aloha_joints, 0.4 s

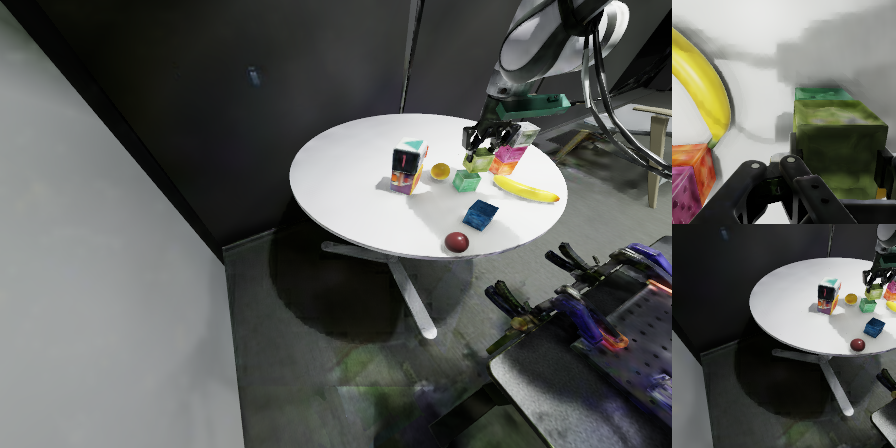R joints -7 23 -2 -122 1 144 15, 569 -95 112, -1 -1 -100, 41 91 -1, 49. Camera 222 510 455, 65 -25 -71, -43 -90 -8
[-0.123, 0.396, -0.040, -2.122, 0.018, 2.514, 0.266, 0.55]

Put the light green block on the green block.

[-0.125, 0.428, -0.037, -2.092, 0.032, 2.515, 0.271, 0.09]
